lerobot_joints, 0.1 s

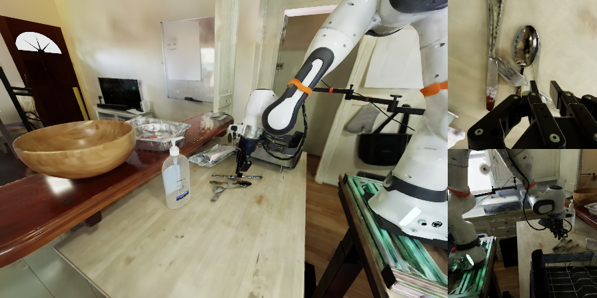R joints -21 24 23 -134 -1 163 -32, 550 47 76, 15 13 -98, -53 85 3, 21. Camera 395 611 464, 34 -84 -43, -92 -40 4
{"j1.pos": -21.2, "j2.pos": 23.9, "j3.pos": 22.9, "j4.pos": -133.5, "j5.pos": -1.0, "j6.pos": 162.9, "j7.pos": -32.4, "grip.pos": 25}

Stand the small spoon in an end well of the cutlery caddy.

{"j1.pos": -17.6, "j2.pos": 25.6, "j3.pos": 20.0, "j4.pos": -133.0, "j5.pos": -4.2, "j6.pos": 166.0, "j7.pos": -30.5, "grip.pos": 25}
